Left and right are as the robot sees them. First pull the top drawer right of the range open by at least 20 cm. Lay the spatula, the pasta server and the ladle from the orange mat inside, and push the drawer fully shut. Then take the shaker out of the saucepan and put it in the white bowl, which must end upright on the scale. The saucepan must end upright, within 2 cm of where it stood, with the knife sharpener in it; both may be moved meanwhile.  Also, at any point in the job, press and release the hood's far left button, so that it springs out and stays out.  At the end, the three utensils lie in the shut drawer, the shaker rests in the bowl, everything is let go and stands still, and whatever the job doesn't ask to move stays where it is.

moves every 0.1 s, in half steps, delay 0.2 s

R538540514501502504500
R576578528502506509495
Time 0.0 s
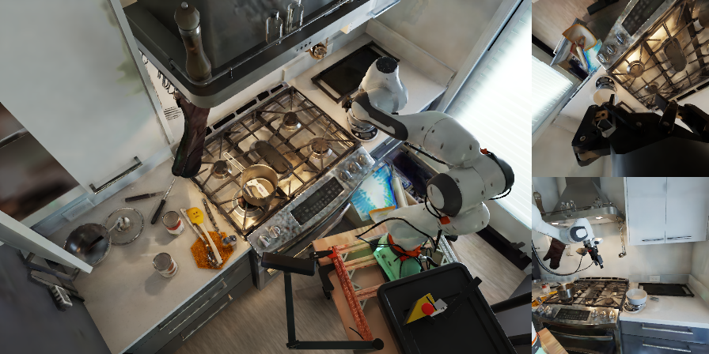C561 R591789488498597525400497503088e632707360

R608614542502508513491
R626634546505508516492
R627638547505508516492
R625634547505506516500
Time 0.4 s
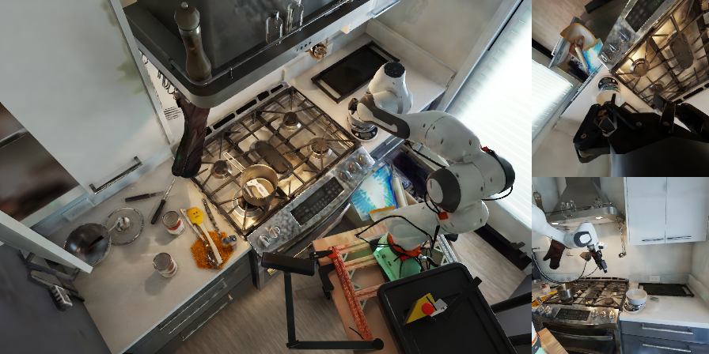C561 R601799492496596526400494507080e632707363

R622630547505506516492
R620628548506506515500
R623630551506508515492
R621630552508508514495
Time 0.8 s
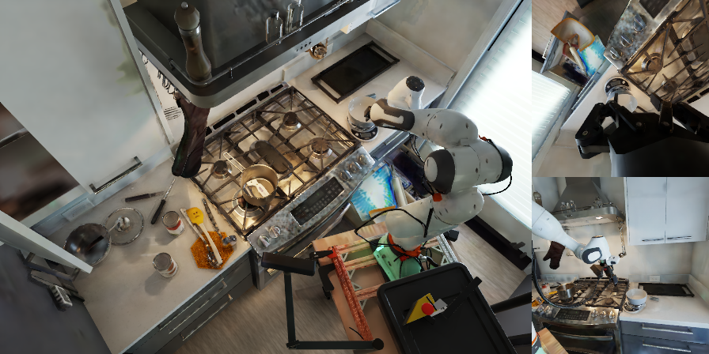C561 R620819499488595527402485511072e634707375

R614622553508512521493
R606612556509516526500
R603602561511520532494
R600598560513522538500
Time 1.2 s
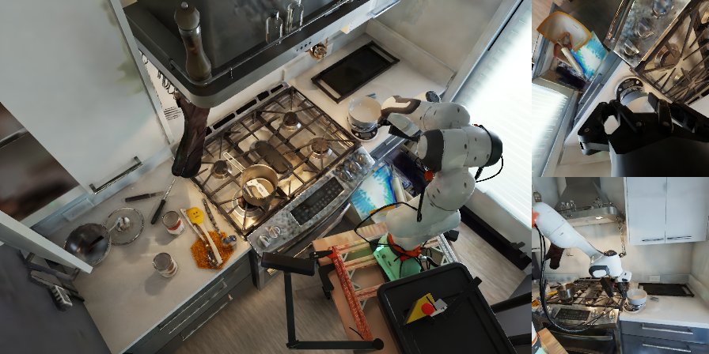C561 R636836503481593530405475516064e633709390

R594596560514522542493
R593594561515522544500
R591594562513522545493
R591596562515524546500
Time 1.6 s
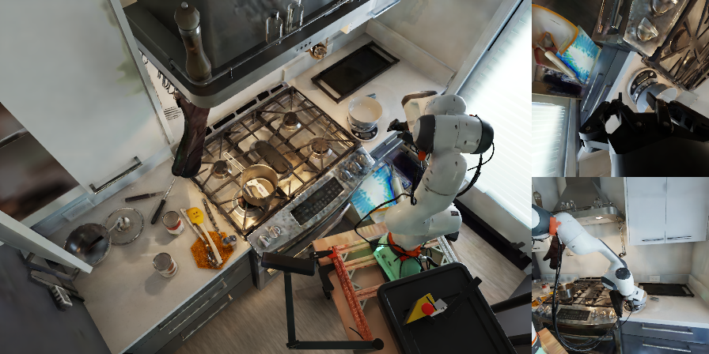C561 R653853509467586539415455528056e638718409

R589598563515524546494
R591598562516526545500
R591600562516526545494
R591600562516526545500
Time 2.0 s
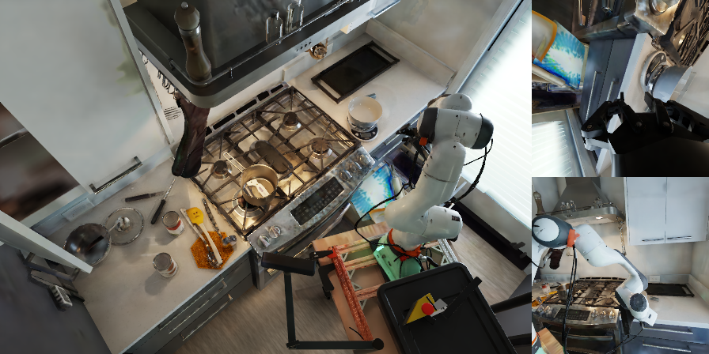C561 R667867514454574548433435536049e649730423

R593598561516526545494
R595598561516526545500
R567570550512518533500
R540540540509512523500
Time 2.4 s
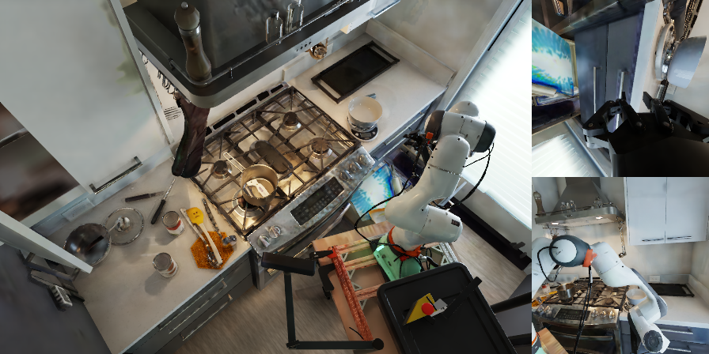C561 R680882520446560559454420539042e663747432

R515512534505506514500
R500490530503504508500
R496482525502502506500
R498484517
